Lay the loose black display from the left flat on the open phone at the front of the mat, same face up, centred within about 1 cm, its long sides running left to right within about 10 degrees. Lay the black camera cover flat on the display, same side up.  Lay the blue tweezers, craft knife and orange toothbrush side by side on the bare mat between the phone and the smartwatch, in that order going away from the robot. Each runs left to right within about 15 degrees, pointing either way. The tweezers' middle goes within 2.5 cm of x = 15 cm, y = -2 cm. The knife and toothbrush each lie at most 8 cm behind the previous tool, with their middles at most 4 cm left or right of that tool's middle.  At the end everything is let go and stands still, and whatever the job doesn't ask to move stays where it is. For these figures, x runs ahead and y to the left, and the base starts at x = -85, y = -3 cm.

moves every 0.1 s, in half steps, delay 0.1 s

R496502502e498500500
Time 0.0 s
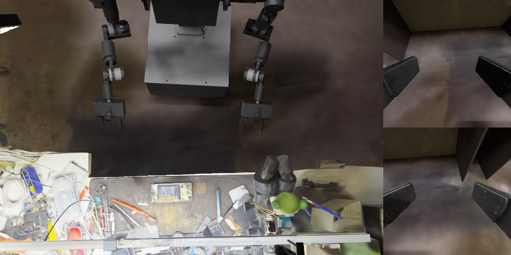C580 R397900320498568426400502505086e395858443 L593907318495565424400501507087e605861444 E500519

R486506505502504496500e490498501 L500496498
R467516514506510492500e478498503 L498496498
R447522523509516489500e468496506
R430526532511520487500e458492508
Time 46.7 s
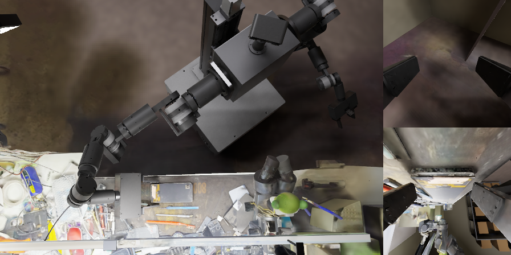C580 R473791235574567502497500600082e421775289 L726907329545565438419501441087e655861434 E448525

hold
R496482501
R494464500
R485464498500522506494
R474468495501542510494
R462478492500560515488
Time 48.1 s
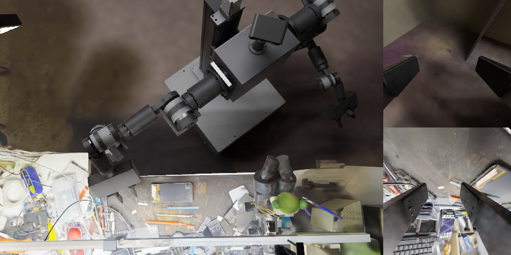C580 R445783231518584449595500532046e420782291 L726907329545565439419501441087e655861434 E448525

R409508516509578502500
R405510526506576500500
R405510532504574501500
R428508526504554501500
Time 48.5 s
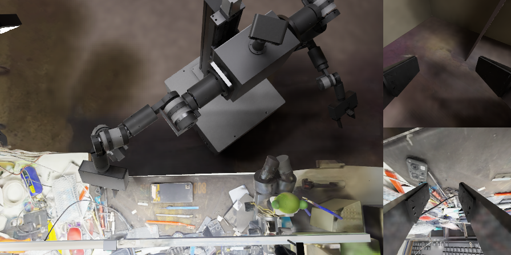C580 R426785236487587452596500474042e420781291 L726907329545565439419501441087e655861434 E448525

R453504517502534499500
R477502508502518499500
R494502502
hold
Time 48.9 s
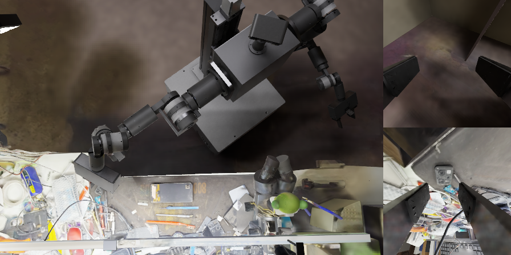C580 R417786239477588458588500453042e420782290 L726907329545565439419501441087e655861434 E448525

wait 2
R495506491498502501500
R489514482498504501500
R489516482498506501500
R489514484498506501500
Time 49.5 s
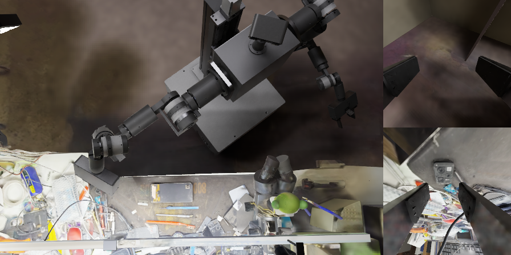C580 R416787237476587458587500451042e420783290 L726907329545565439419501441087e655861434 E448525

R492510488498504501495
R495508491500502500495
R496506495
hold
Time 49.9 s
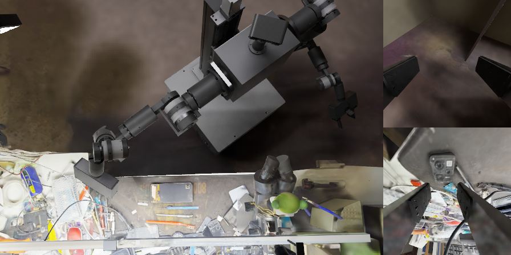C580 R415789234474587457586500449037e420785290 L726907329545565439419501441087e655861434 E448525

hold
hold
R497508497
R495518495
R497520497
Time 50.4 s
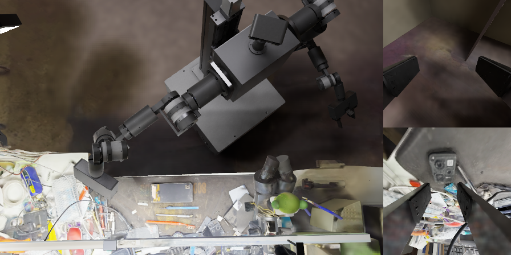C580 R414791234475587458586500449037e420786290 L726907329545565439419501441087e655861434 E448525

R500516500
R500508500500500500480
R500502500500500500480
R500500500500500500489
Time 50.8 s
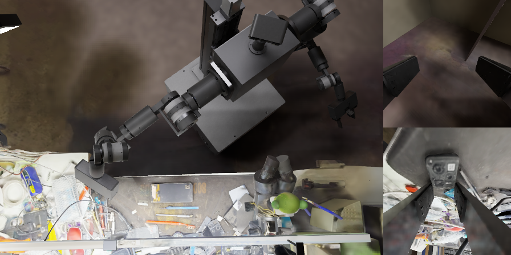C580 R414794234474587458586500449029e420788290 L726907329545565439419501441087e655861434 E448525

R500500500500500500489
R500500500500500500489
hold
R503482503
R507464504
R540462504
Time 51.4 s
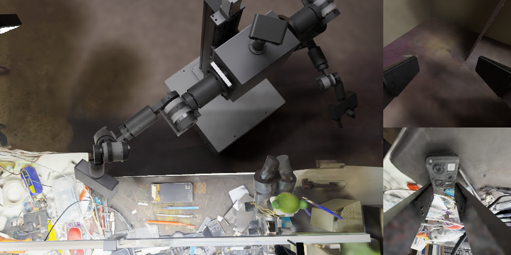C580 R414791234474587458586500449029e420786290 L726907329545565439419501441087e655861434 E448525

R574466505502498499490
R606474502
R626480499504498499490
R628488492
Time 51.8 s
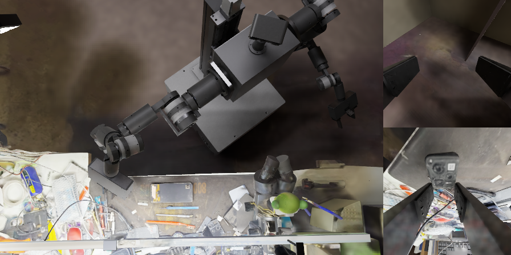C580 R432785234476588458586499448029e422773290 L726907329545565438419501441087e655861434 E448525

R627490486
R633496484
R632502483e557392495
R627510488499500504490e563396495
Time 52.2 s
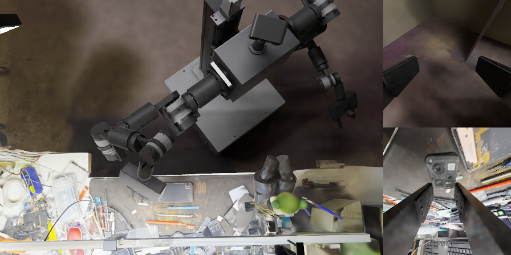C580 R460783231476588459586500449029e429754287 L726907329545565438419501441087e655861434 E448525

R623514495495500504490
R591516498
R558510499
R529504500
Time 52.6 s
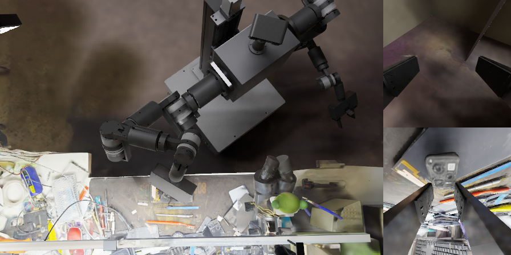C580 R483786230475587457586500450029e441738285 L726907329545565439419501441087e655861434 E448525

R508502500
hold
Re502494508
R501510502
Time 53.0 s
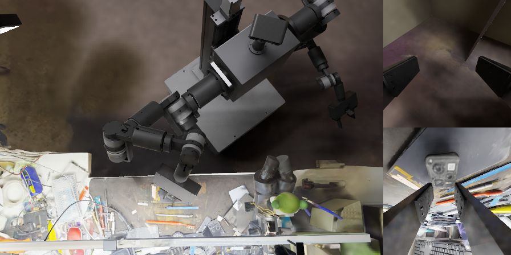C580 R485787230475587457586500450029e443736284 L726907329545565439419501441087e655861434 E448525

R499518504
R499520502
R500518500
R500510500498500501514
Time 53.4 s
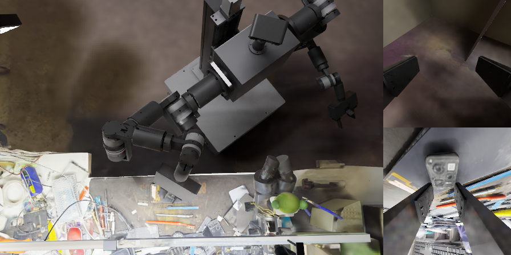C580 R485790230475587457586500450029e443737285 L726907329545565439419501441087e655861434 E448525

R500504500500500500512
hold
hold
hold
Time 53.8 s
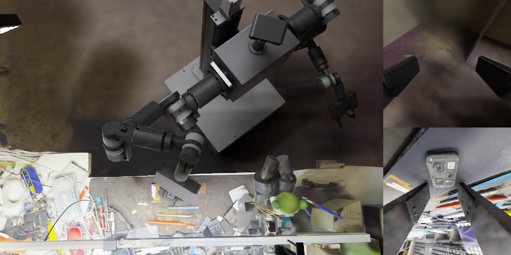C580 R485791230475587457586500450041e442737285 L726907329545565439419501441087e655861434 E448525

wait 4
R500478500
R500456500
R482448517503502497500
R462450537507500496500
R436456563514500492500
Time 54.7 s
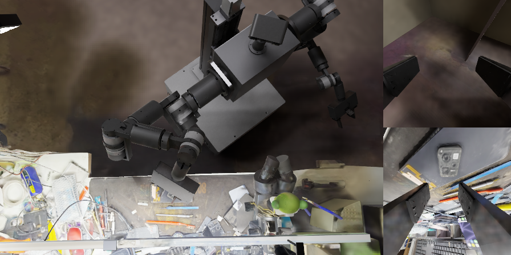C580 R482782233475588459586501450041e441736288 L726907329545565439419501441087e655861434 E448525

R416462581519502487500
R410468587519500487500e448544545
R412472586519500487500e458538545
R435478565514502490500
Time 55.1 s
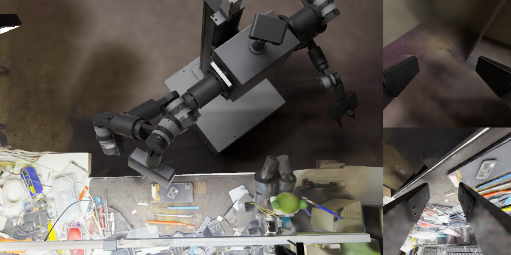C580 R465774250483594472586501450041e432743295 L726907329545565439419501441087e655861434 E448525

R456486543511500493500
R479494520505500496500
R495500505
hold
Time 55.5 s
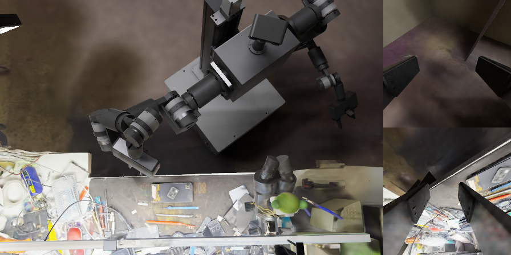C580 R456772258486597478586500449041e428747299 L726907329545565438419501442087e655861434 E448525

hold
hold
hold
hold
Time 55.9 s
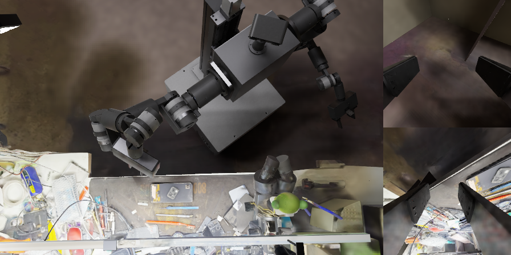C580 R456772258486597478586501449041e428747298 L726907329545565438419501442087e655861434 E448525

hold
hold
hold
hold
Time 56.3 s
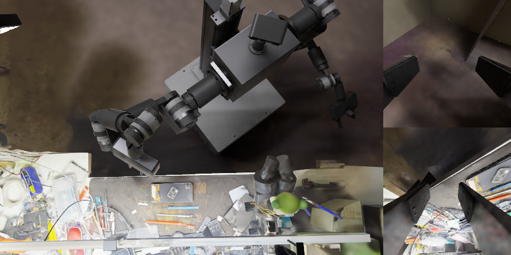C580 R456772258486597478586500449041e428747298 L726907329545565438419501442087e655861434 E448525

hold
hold
hold
hold
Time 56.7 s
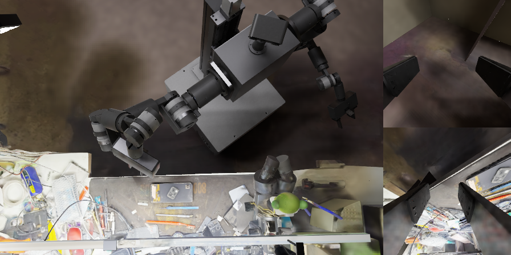C580 R456772258486597478586500449041e428747298 L726907329545565438419501442087e655861434 E448525

done
